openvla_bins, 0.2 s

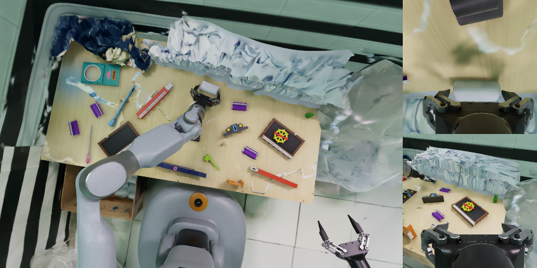R 451 288 700, -16 -76 63, 98 -21 0, 102. L 39 -217 982, 29 -65 70, -93 -38 4, 101. Camera 987, -1 -6 -100

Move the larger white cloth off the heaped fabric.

128 128 128 128 128 128 255 128 126 130 128 128 128 252
